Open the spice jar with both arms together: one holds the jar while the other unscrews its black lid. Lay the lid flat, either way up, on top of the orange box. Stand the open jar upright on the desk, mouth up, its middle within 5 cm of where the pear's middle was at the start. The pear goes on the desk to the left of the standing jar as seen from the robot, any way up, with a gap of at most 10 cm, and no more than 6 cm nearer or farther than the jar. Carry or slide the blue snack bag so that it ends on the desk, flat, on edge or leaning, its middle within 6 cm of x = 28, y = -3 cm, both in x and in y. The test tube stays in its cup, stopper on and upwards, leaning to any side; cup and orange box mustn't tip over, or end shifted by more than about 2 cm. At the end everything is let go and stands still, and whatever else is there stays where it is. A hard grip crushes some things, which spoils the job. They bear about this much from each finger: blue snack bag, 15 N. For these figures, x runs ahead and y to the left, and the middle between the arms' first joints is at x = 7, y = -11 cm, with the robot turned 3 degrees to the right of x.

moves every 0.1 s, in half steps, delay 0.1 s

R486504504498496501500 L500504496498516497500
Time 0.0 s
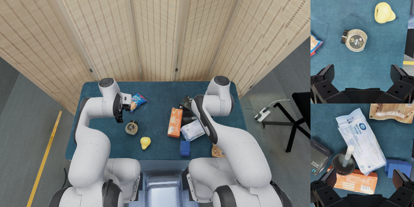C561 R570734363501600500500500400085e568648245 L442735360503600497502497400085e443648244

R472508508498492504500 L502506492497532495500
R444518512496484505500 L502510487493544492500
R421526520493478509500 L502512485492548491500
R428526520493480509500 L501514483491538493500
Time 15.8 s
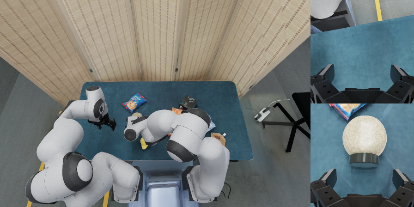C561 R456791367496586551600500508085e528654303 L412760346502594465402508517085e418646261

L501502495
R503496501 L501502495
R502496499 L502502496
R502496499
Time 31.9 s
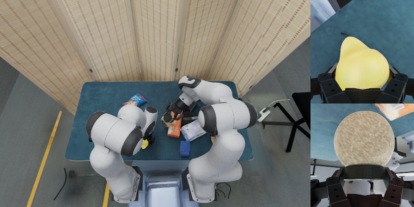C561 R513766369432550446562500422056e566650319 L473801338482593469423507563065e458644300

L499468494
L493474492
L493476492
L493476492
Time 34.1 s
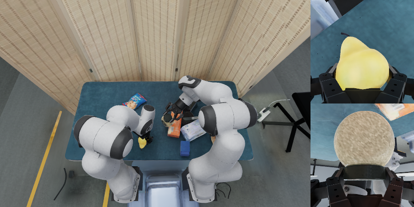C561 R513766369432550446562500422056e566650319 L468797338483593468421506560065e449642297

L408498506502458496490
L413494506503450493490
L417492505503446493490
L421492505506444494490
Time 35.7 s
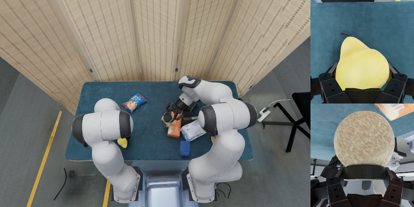C561 R513766369432550446562500422056e566650319 L431804340507593463400507499065e447645308

L499504517504500500520
L498504515504500500521
L497504511504502500512
L499504505
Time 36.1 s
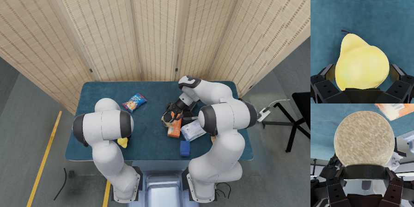C561 R513766369432550446562500422056e566650319 L431805342507593465400507498084e447645308

hold
hold
hold
hold
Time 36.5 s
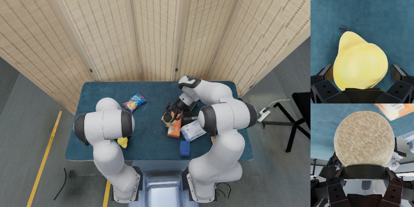C561 R513766369432550446562500422056e566650319 L430805342507594466400507500085e448645309

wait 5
L500488504
L500476507
L498464513
L500450516
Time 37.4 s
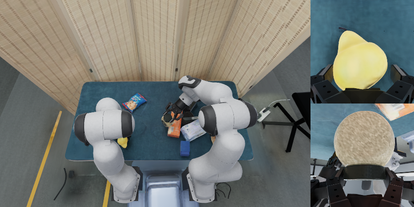C561 R513766369432550446562500422056e566650319 L430805343506594466400506501085e447645308

L505430520498496497500
L507412524497494495500
L507392543502484496500
L504378561507476500500
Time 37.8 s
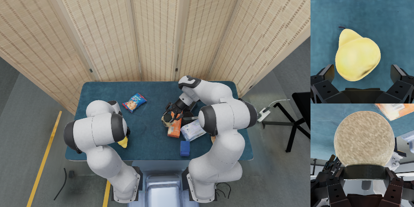C561 R513766369432550446562500422056e566650319 L429797346505594465400506502085e440643301

L500400577511472503500e440492419
L497424584511472503500e479496466
L495452585509474507500
L495474554501480506500
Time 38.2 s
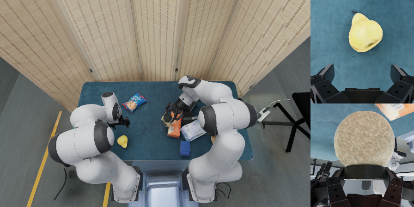C561 R513766369432550446562500422056e566650319 L430784359509596473401507491085e432641291

L496490559499480510500
L492498568499480510500
L490502585502476511500
L490504569500482512500
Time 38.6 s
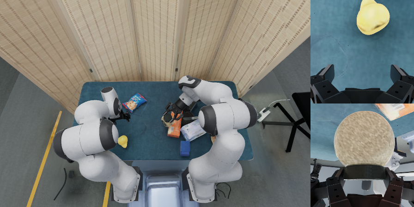C561 R513766369432550446562500422056e566650319 L431782369511597477402507482085e436642295

L490506576502482511500
L491508582503480512500
L492508596504478511500
L490506576502482511500
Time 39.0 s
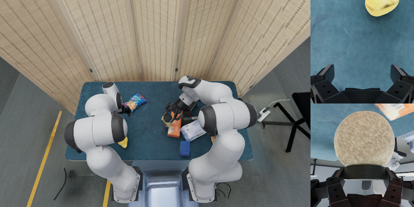C561 R513766369432550446562500422056e566650319 L432782380510598481403505474085e443643303

L489508579502482511500
L489508583504480511500
L491506594506476510500
L490506576503480510500
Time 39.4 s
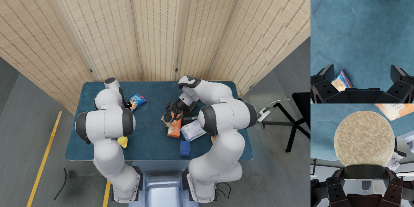C561 R513766369432550446562500422056e566650319 L432783391509598485405503468085e449647311

L489506579503480510500
L486506585503478510500
L486506597505474509500
L484506578504478507500
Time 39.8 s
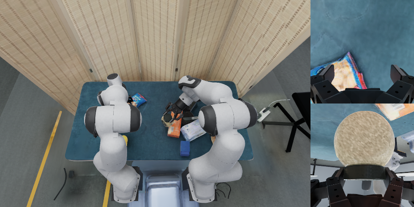C561 R513766369432550446562500422056e566650319 L433783403507599489408502461085e455650318

L485506579504478507500
L486506585504476507500
L486504597504474507500
L486504578503480505500e503534547
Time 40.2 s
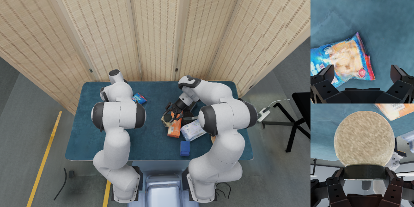C561 R513766369432550446562500422056e566650319 L434784414505600494412501453085e458655324

L486510581503478505500e501540553
L487516583503476505500
L485516588504474507500
L486512574503478505500
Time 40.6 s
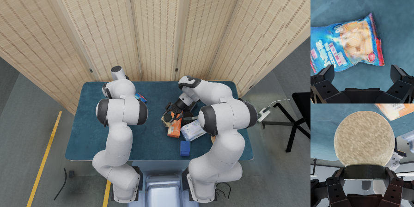C561 R513766369432550446562500422056e566650319 L434786425503600497415501447085e460660330

L485520565503482505500
L485524553502484503500
L482526548502484503500
L482522544501486502500
